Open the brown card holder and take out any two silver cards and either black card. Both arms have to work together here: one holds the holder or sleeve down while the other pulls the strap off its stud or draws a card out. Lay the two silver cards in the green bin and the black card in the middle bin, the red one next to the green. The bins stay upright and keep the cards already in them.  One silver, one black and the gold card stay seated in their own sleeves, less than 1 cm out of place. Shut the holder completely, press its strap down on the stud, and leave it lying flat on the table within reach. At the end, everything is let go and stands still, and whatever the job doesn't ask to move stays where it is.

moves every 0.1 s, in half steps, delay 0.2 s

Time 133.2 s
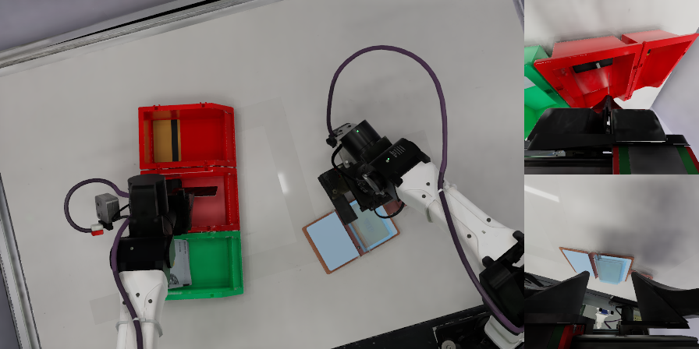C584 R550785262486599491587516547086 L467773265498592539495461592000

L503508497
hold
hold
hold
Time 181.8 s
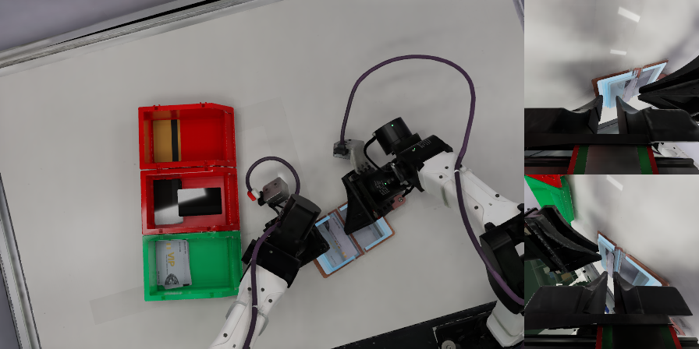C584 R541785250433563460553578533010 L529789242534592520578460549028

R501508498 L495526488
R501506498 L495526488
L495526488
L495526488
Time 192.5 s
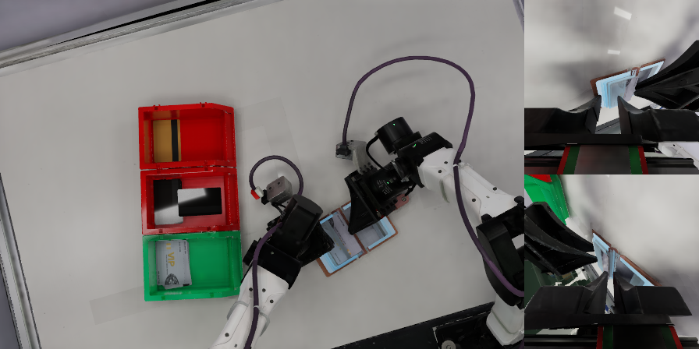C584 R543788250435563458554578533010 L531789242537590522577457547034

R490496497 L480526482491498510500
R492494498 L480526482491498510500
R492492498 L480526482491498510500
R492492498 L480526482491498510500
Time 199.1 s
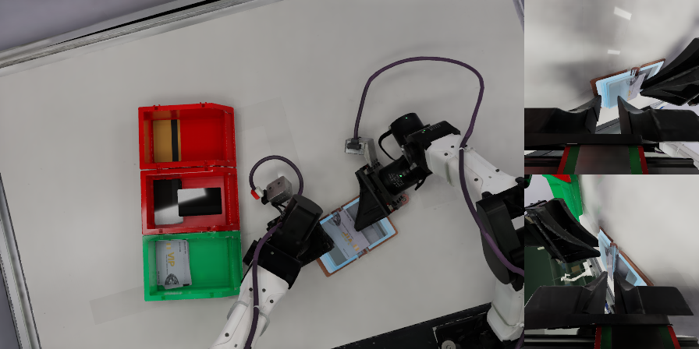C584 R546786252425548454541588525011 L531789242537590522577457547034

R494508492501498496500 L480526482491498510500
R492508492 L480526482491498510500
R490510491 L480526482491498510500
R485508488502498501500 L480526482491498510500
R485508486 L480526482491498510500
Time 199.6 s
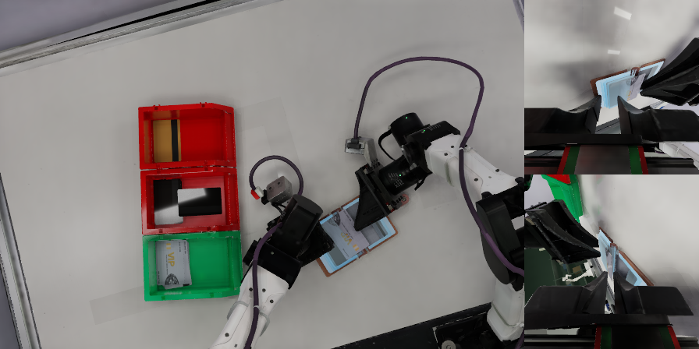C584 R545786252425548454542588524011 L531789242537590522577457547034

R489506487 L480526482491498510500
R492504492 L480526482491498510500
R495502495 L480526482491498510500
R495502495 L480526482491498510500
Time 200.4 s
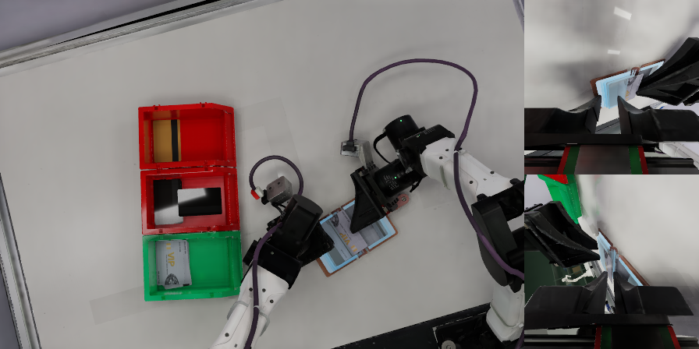C584 R544787251426548453542587524011 L531789242537590522577457547034

R498496501 L480526482491498510500
R499494502 L480526482491498510500
R500494500 L480526482491498510500
R499494502 L480526482491498510500
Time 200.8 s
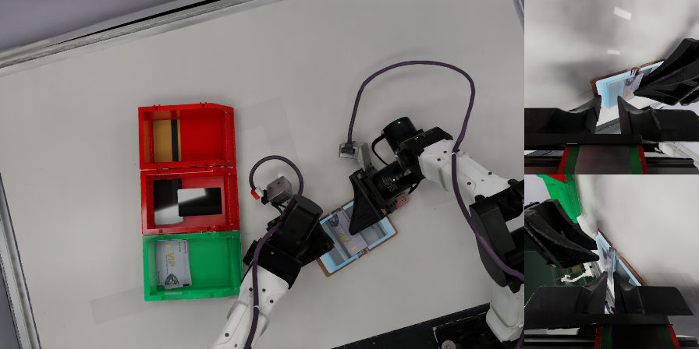C584 R543788250426548453542588525011 L531789242537590522577457547034

R499494502 L480526482491498510500
R499494502 L480526482491498510500
R499496502502500501495 L480526482491498510500
R499496502502500501495 L480526482491498510500
R500498500500500500493 L480526482491498510500
L480526482491498510500
L480526482491498510500
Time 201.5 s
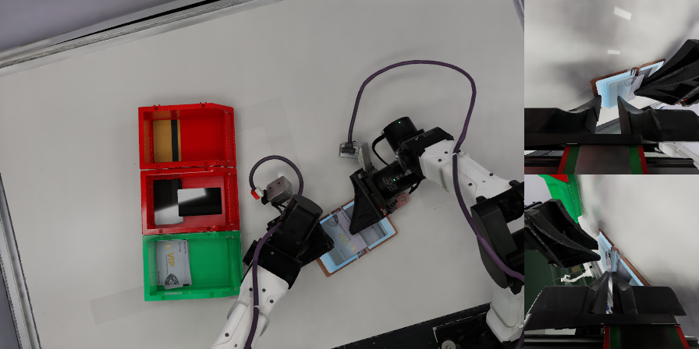C584 R543787250426548454541588525005 L531789242537590522577457547034

R502504501 L480526482491498510500
R502506501 L480526482491498510500
R502506501 L480526482491498510500
R502506501 L480526482491498510500
R502504501 L480526482491498510500
R502504501 L480526482491498510500
R502504501 L480526482491498510500
R502504501 L480526482491498510500
R502504501 L480526482491498510500
R502504501 L480526482491498510500
R502504501 L480526482491498510500
R502504501 L480526482491498510500
R502504501 L480526482491498510500
R502504501 L480526482491498510500
R502504501 L480526482491498510500
R511504507 L480526482491498510500
R519502513499500502498 L480526482491498510500
R534502522 L480526482491498510500
R543502526 L480526482491498510500
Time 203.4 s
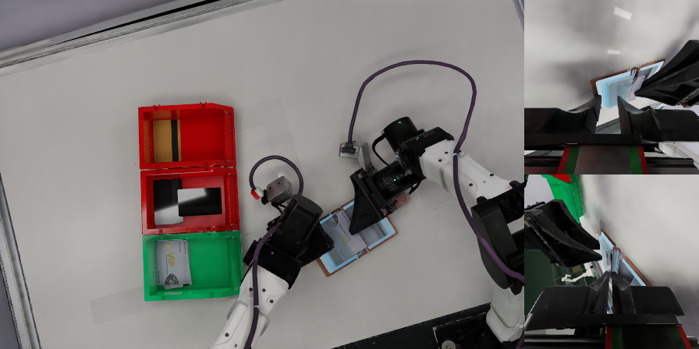C584 R543787250425547453540588525004 L531789242537590522577457547034

R548506528 L480526482491498510500
R545510527 L480526482491498510500
R540514521 L480526482491498510500
R531518515 L480526482491498510500
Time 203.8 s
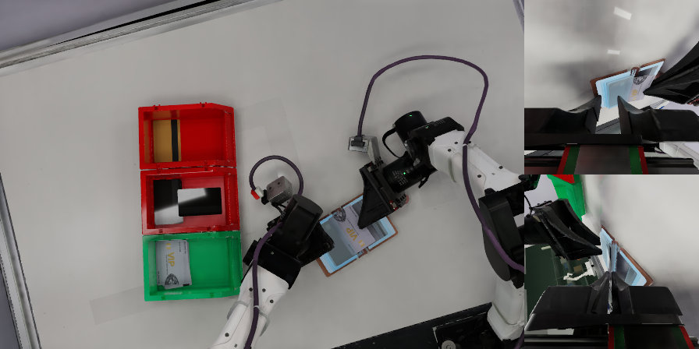C584 R548785253424546454539589523002 L531789242537590522577457547034

R528518510 L480526482491498510500
R527514509 L480526482491498510500
R527512509 L480526482491498510500
R524504511 L480526482491498510500
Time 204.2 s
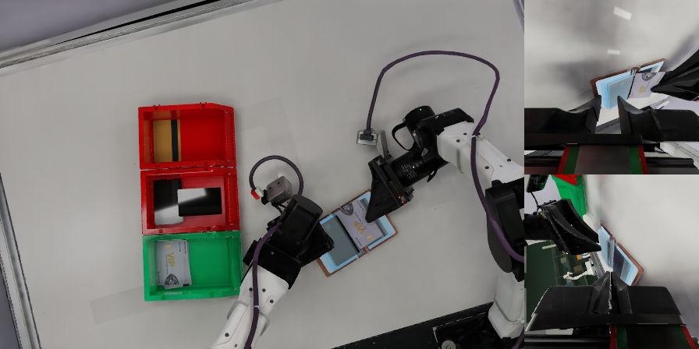C584 R551784256424546454539589524000 L531789242537590522577457547034

R522498512 L480526482491498510500
R518500511 L480526482491498510500
R514502508 L480526482491498510500
R509504505 L480526482491498510500
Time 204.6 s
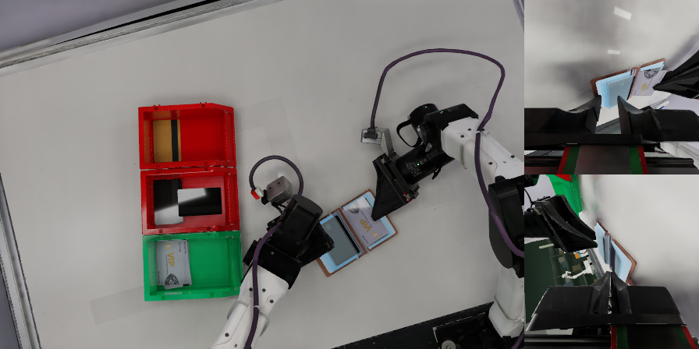C584 R554785257425547453540588525000 L531789242537590522577457547034

R507504504 L480526482491498510500
R505506503 L480526482491498510500
R505506503 L480526482491498510500
R503506503 L480526482491498510500
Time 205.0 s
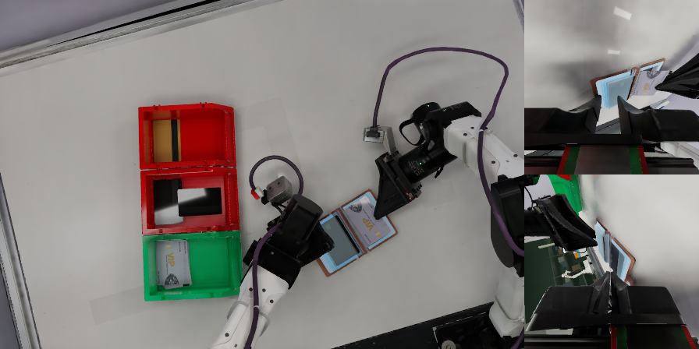C584 R555784257426547453540588525000 L531789242537590522577457547034

R503504503 L480526482491498510500
R501504502 L480526482491498510500
R501504502 L480526482491498510500
R501504502 L480526482491498510500
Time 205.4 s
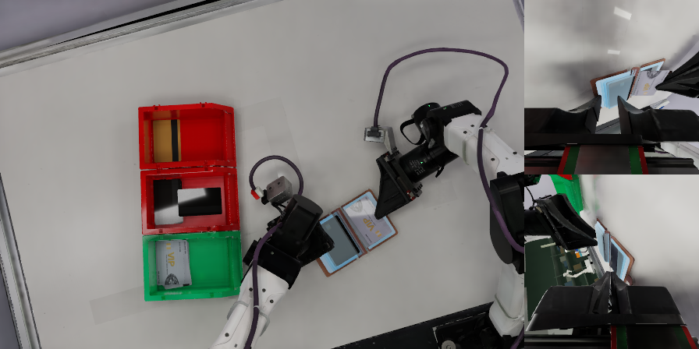C584 R555785257425546452539589524000 L531789242537590522577457547034

R501504502 L480526482491498510500
R501504502 L480526482491498510500
R501504502 L480526482491498510500
R501504502 L480526482491498510500
R501502502 L480526482491498510500
R501504502 L480526482491498510500
R501502502 L480526482491498510500
R501494502499500502500 L488512491492498508500
R503484505499500504500 L497498497492498506500
R503474505496500507500 L495472495495498505500
R503466503494500509500 L491444494498496499500
R500458494488512515500 L486432490504502486500
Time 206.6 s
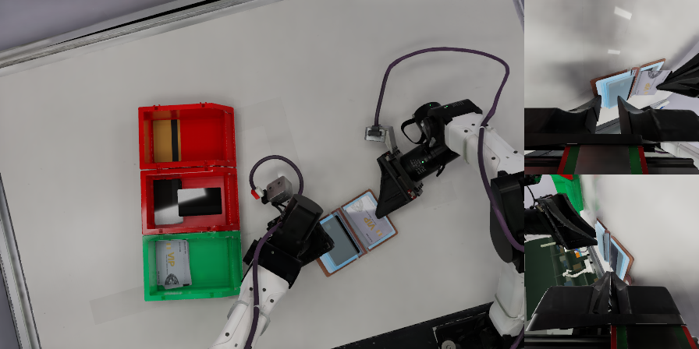C584 R556784258425546453538589525000 L531789242536591522577458547034

R497452487482522520500 L484420491512506472500
R494444484476534527500 L482408497519510460500
R489436487477542533500 L489400511526512449500
R480426497482546537500 L509396536532516444500
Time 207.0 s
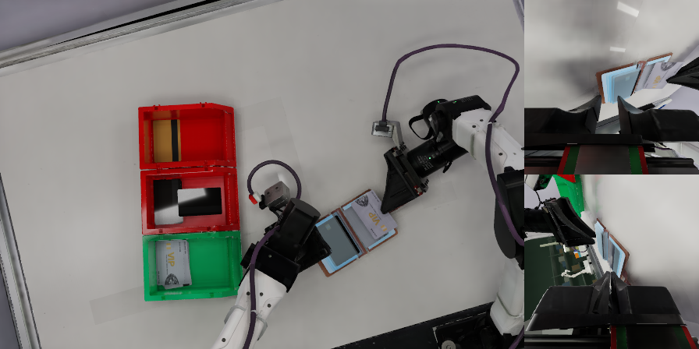C584 R558784259422544455537590524000 L529787238538591518578458547034

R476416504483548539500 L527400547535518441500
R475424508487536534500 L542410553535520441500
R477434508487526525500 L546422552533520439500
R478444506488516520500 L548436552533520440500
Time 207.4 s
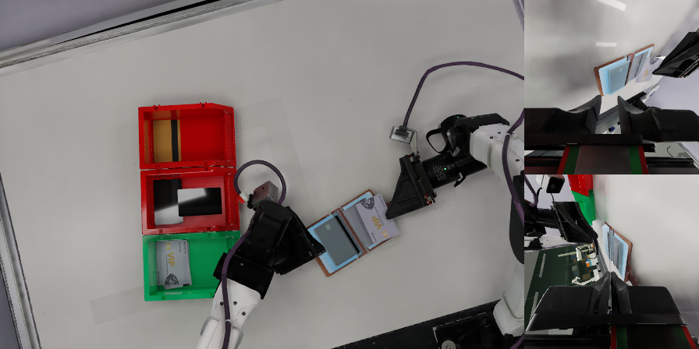C584 R560781257412533467531594513000 L528781240555580523569441541034

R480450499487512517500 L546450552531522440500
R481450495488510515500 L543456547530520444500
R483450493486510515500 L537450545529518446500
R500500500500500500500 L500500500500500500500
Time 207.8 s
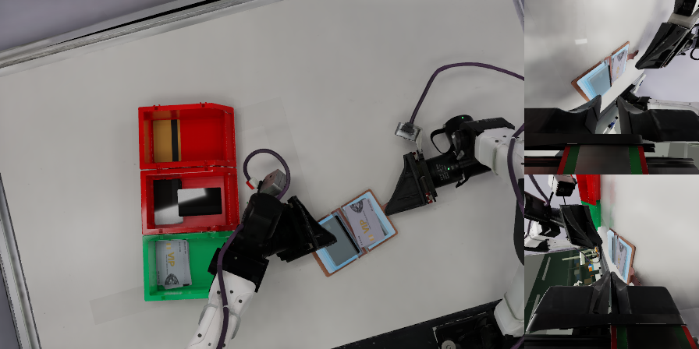C584 R559780259409529472527596511000 L534780245573563525557423529034

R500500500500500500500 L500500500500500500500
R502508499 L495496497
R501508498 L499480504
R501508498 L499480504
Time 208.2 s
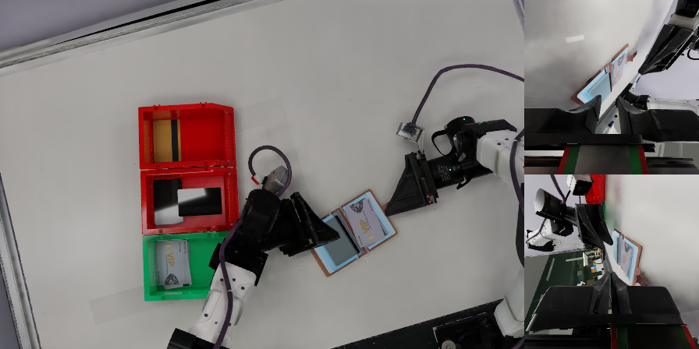C584 R558777259407527473525596509000 L535783247578558524552419528034

R511512505503490488500 L499470504505490505500
R522516512506484477500 L500460506507478512500
R530520519511478466500 L500448506508468517500
R538524519512474462500 L502438509509462519500
R542528512510472457500 L510438523505472528506
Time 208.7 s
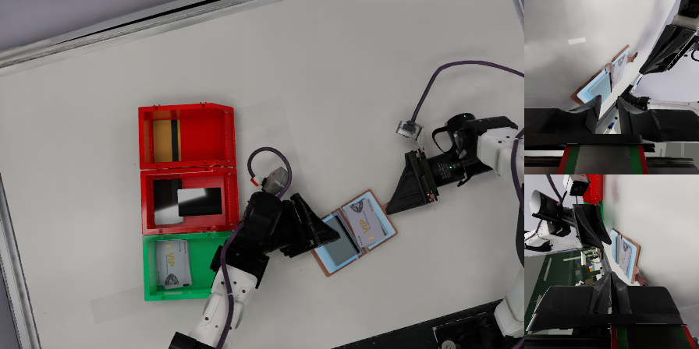C584 R559777261410534471531594514000 L536783245573562528555422530034

R547528511508470456500 L519440536503482536506
R547530509506468456500 L527450545496490545508
R548532507504468455500 L530460543493496548505
R538530498499474465500 L522490527487500555507
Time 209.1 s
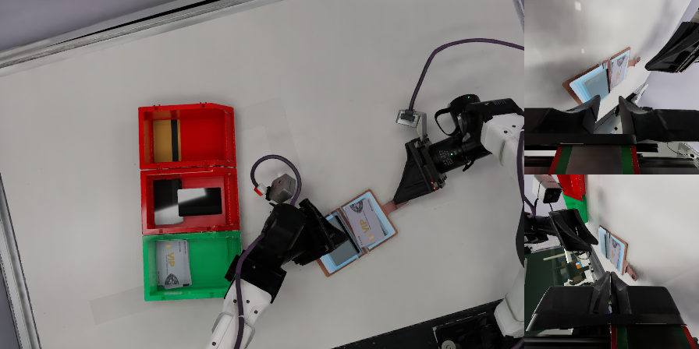C584 R564779265420550467544587524000 L539779247561572534563430534040

R528526489496482476500 L511512513482502559505
R517522484493486486500 L505516505479502561507
R510518486494488492500 L504508507482504559505
R508516488493490494500 L493496502488502544500
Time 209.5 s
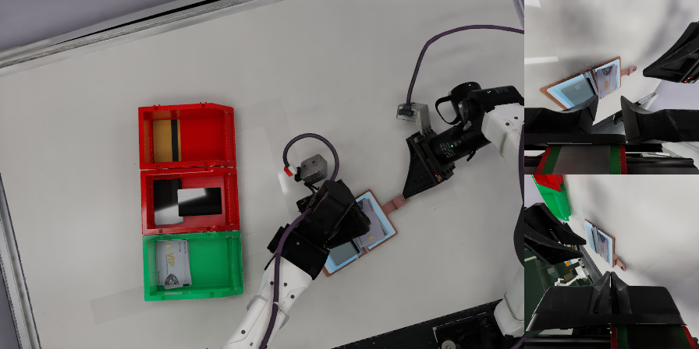C584 R568781267430562463553579531000 L547779253543585529578448535048

R505516489493492494500 L488494499489502541505
R502514492495492497500 L483492495490500539500
R501508496 L492488506492500537500
L493484502495500528500
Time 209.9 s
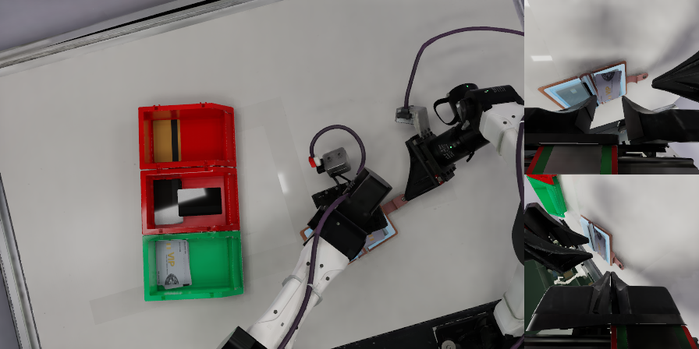C584 R570782266433563460555578530000 L550783253524595522589470535054

L488484492493500525500
L483480493494500523500
L490476506496500522500
L494480507496500524500
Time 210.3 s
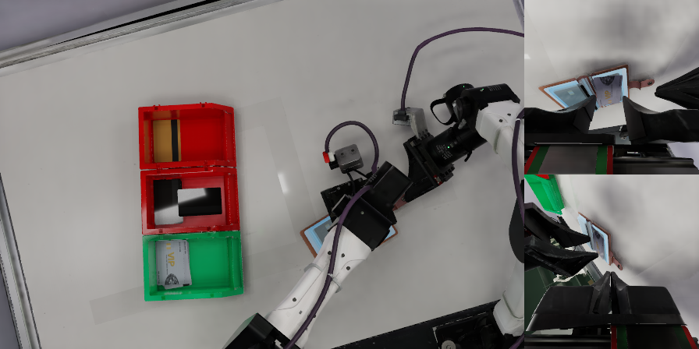C584 R570783265435563458554578531000 L551786254511598518593484534056

L490484497495502526500
L484482491494500521500
L472478482493500517500
L466470480494498513500
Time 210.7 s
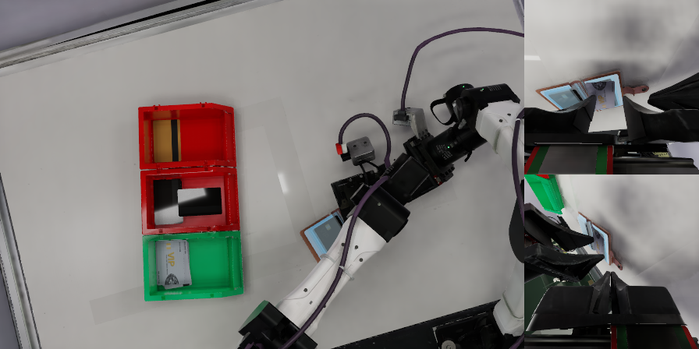C584 R570783265435563458554578531000 L555787257504598518594490533056

L471470486495498509500
L481468495
L487468501
L491470504
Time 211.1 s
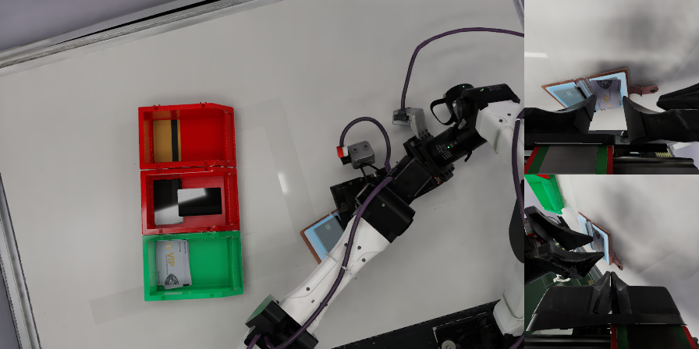C584 R570783265435563458554578531000 L552788255498599514595497533056

L493478504
L495486505
L499490504
L503490505
